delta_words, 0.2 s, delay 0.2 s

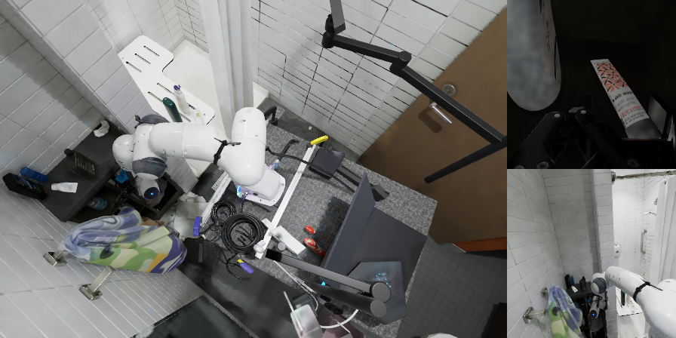R -647 1410 514, -54 58 61, 65 -17 74, 60. Camera 1267, 0 94 33, 100 0 0

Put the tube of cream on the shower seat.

R right 1 down 3 away 3 tipnear 1 tipright 2 close 1
